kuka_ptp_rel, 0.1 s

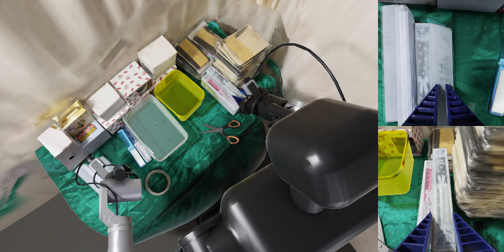R joints 6 -34 28 -127 3 50 -59, 369 -165 98, 77 20 -60, 25 -97 0, 33. L joints -1 55 -15 -107 32 64 43, 342 401 29, 40 13 -91, 32 -95 0, 14. Camera 119 201 1145, 21 -13 -97, -51 -86 0

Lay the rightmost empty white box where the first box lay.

R: GRIP(22.2)
L: PTP_REL {A1 -0.09, A2 -0.24, A3 -0.20, A4 0.45, A5 -0.18, A6 -0.30, A7 0.12}
L: GRIP(13.0)
